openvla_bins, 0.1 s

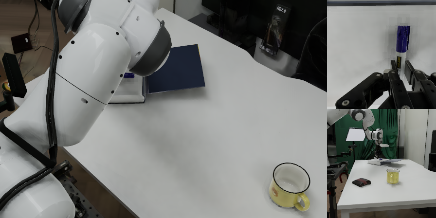R -166 -125 1323, -3 71 70, 0 70 -71, 15. Camera 938, 0 -69 -72

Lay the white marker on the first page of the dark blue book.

128 128 128 128 128 128 0
